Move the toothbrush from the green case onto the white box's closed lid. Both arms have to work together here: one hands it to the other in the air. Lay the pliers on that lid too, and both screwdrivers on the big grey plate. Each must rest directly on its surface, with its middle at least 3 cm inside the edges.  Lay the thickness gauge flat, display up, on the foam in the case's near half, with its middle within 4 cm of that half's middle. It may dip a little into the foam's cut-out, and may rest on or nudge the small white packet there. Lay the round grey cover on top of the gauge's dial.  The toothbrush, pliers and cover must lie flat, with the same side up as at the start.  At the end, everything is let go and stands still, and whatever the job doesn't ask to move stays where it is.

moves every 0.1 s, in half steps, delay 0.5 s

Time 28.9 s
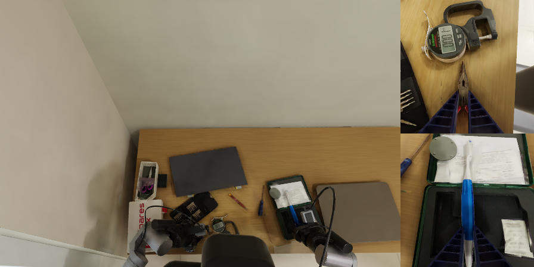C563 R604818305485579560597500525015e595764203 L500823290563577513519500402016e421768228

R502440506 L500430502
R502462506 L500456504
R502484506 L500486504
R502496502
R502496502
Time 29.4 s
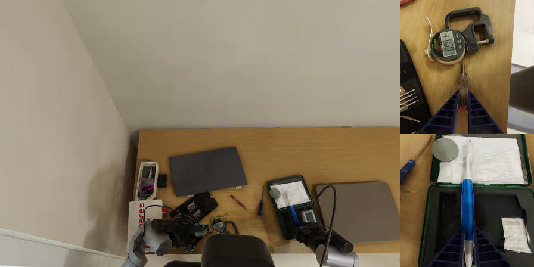C563 R603814304484580558597501525015e596763203 L500817290563577512520499402016e420768229

R502496502
R502496502
R500496502
hold
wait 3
R482496499500486500490 L479496513500486500490
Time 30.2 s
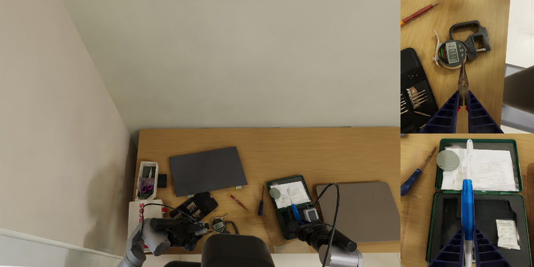C563 R603808304484579559597500525015e598762203 L500810290563577513519500402016e419768231

R464494498500472500490 L458492529500472500490
R448494495500462500490 L431488544500458500490
R440494494500454500490 L415484555500448500490
R438494494498452500490 L407486558500446502490
R438494494498454500490 L411484553502446500490
R436492494500452502490 L407486550502444500490
R435494492500452502490 L406488544500444500490
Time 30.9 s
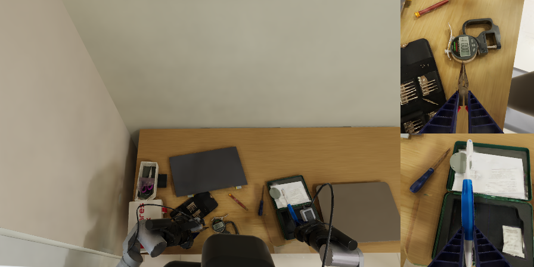C563 R598807304476579557592500539015e601761204 L494809295561577521533500406016e419767227

R440494494498454500490 L404488538500444500490
R438492494498452500490 L402490530500446500490
R438492496500452500490 L399496516500446500490
R438494494500452500490 L396498506500444500490
R438492494500454500490 L400504496500448500490
